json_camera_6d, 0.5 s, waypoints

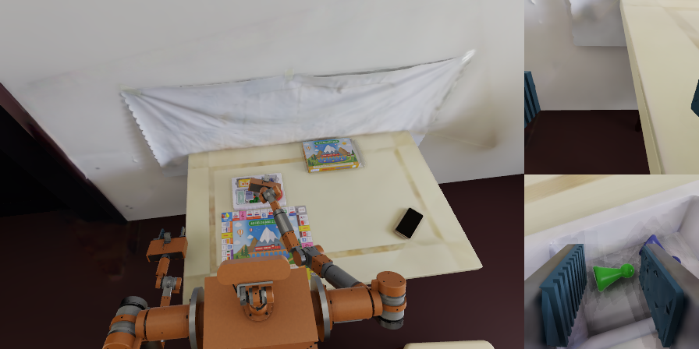R 20 34 1585, 6 -26 96, 98 20 0, 31. L -424 270 1380, -7 -53 85, 99 -11 2, 88. Camera 1348, -3 -57 -82
{"right": {"position": [0.020, 0.034, 1.585], "rotation": [0.193, -0.944, -0.268, 0.979, 0.202, -0.005], "gripper": 0.031}, "left": {"position": [-0.424, 0.270, 1.380], "rotation": [-0.083, -0.842, -0.532, 0.994, -0.109, 0.018], "gripper": 0.088}}

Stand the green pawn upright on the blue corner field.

{"right": {"position": [0.023, 0.031, 1.595], "rotation": [0.202, -0.943, -0.265, 0.978, 0.208, 0.003], "gripper": 0.032}, "left": {"position": [-0.424, 0.268, 1.379], "rotation": [-0.083, -0.842, -0.532, 0.994, -0.108, 0.017], "gripper": 0.088}}
